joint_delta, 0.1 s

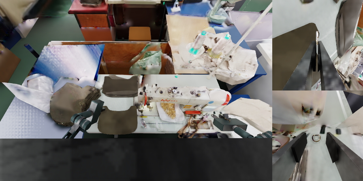R joints -138 32 95 -98 29 9 30, 359 -596 46, 68 1 -73, 0 -100 -1, 38. L joints -62 -92 120 -108 17 53 -93, 411 237 59, 48 -22 -85, 77 -36 53, 2. Torso joints 259. Base. Camera 112 -1 886, 48 0 -88, 0 -100 0

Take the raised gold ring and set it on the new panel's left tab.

R545508457532492491491499 L488497496529499483498498 B500500500
